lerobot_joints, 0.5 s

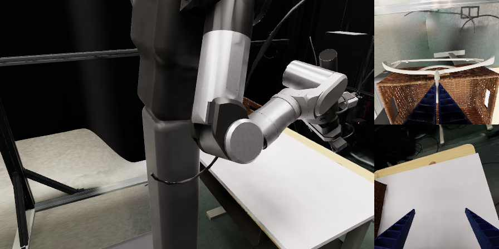R joints 7 -21 -3 -134 -30 73 -72, 360 -228 223, 66 21 -72, -2 -95 -30, 92. L joints -28 54 6 -73 46 101 12, 365 505 224, 1 11 -99, 100 -7 0, 6. Camera -300 -676 594, 37 82 -43, 91 -41 0
{"right_j1.pos": 7.5, "right_j2.pos": -20.9, "right_j3.pos": -2.9, "right_j4.pos": -133.5, "right_j5.pos": -30.3, "right_j6.pos": 73.4, "right_j7.pos": -72.0, "right_grip.pos": 89, "left_j1.pos": -28.2, "left_j2.pos": 54.4, "left_j3.pos": 6.0, "left_j4.pos": -73.1, "left_j5.pos": 45.8, "left_j6.pos": 100.6, "left_j7.pos": 12.2, "left_grip.pos": 5}

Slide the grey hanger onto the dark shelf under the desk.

{"right_j1.pos": -2.1, "right_j2.pos": -23.6, "right_j3.pos": -9.2, "right_j4.pos": -127.3, "right_j5.pos": -42.4, "right_j6.pos": 83.5, "right_j7.pos": -62.8, "right_grip.pos": 81, "left_j1.pos": -31.5, "left_j2.pos": 64.1, "left_j3.pos": 3.7, "left_j4.pos": -76.4, "left_j5.pos": 55.9, "left_j6.pos": 106.2, "left_j7.pos": 8.6, "left_grip.pos": 0}
